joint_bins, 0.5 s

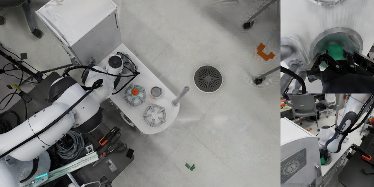R joints -4 88 18 -79 -29 161 -63, 554 189 -29, -6 16 -98, -100 2 7, 57. Camera 391 -257 1376, 15 17 -97, 75 -66 0

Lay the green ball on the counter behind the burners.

127 106 127 104 130 131 131 48
